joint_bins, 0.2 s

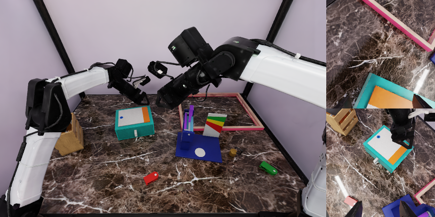R joints 59 107 115 -55 0 0, 288 3 299, 39 55 -74, 81 -58 -1, 45. L joints -23 136 126 -51 26 18, 498 108 135, 22 -58 -79, -77 -60 22, 74. Camera -89 1 581, 76 1 -65, 0 -100 -1

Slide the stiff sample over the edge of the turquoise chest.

128 128 128 128 128 128 128 128 128 123 133 128 128 212
